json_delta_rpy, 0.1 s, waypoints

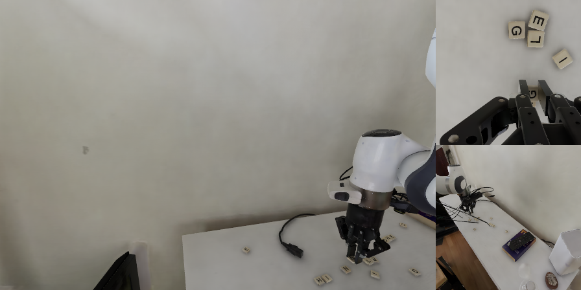R 425 36 37, -1 0 -100, -100 1 1, 18. Camera 129 547 494, 89 -34 -29, -36 -93 0

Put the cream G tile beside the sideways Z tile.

{"arm": {"position": {"x": -3.0, "y": -1.5, "z": -7.4}, "rotation": {"roll": -0.2, "pitch": 0.0, "yaw": -0.2}, "grip": 0.00}}
